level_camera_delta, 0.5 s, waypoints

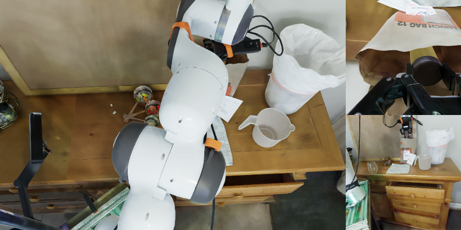R 170 809 643, -1 100 9, -99 0 -13, 44. Camera 1871, 0 89 45, 100 0 0

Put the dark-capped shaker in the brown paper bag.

R500571500501500500460
